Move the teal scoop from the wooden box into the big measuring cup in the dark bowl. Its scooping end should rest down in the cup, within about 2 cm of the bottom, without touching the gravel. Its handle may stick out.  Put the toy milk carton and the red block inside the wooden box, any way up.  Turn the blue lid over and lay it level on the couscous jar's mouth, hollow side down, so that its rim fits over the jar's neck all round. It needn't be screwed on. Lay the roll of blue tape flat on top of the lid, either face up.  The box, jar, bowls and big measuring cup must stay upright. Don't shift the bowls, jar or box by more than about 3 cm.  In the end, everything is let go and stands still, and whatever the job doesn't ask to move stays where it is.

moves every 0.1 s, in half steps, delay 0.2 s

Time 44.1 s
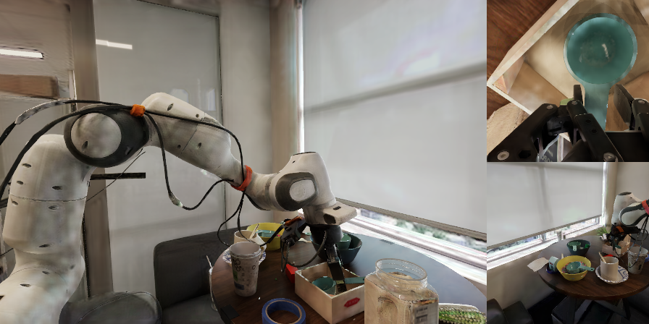C503 R557593397524597492530500595038e433495366

R511496496
R508498497
R504500501
hold
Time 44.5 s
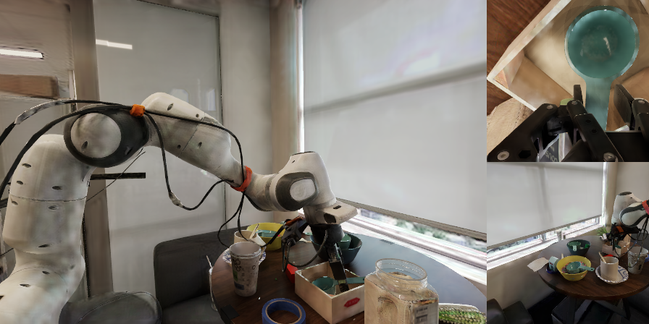C503 R558592396526596491531500595038e433495366

hold
hold
hold
hold
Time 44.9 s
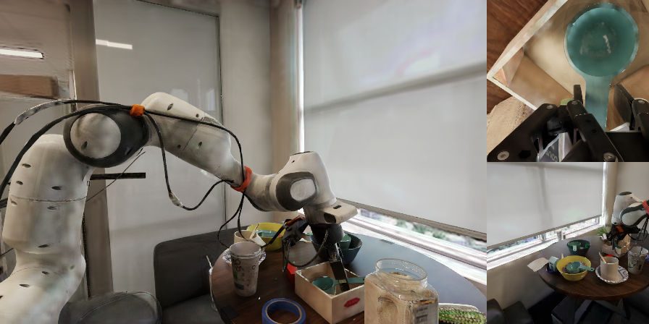C503 R559592397526596491531500595038e433495366

hold
R502500499500500500462
R502500499500500500462
R502500499500500500465
R503500501500500500475
